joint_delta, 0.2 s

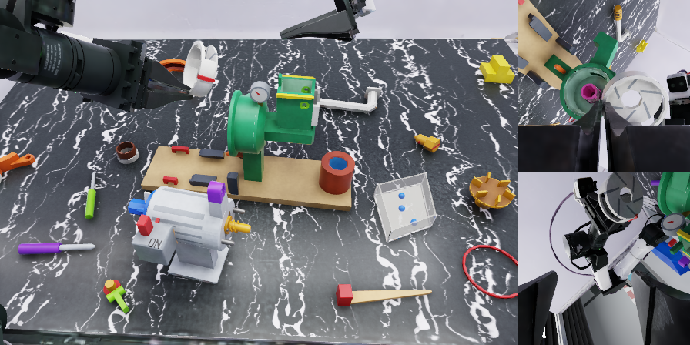R joints 19 112 104 -48 -60 77, 360 -3 279, -3 90 -43, -60 -36 -72, 83. L joints -15 73 48 -17 17 -86, 319 132 172, 61 -47 -63, 60 -23 76, 4. Camera -104 -8 483, 67 5 -74, 6 -100 -2

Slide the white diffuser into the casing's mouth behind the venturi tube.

R500500500500500500499 L538559549398614464496
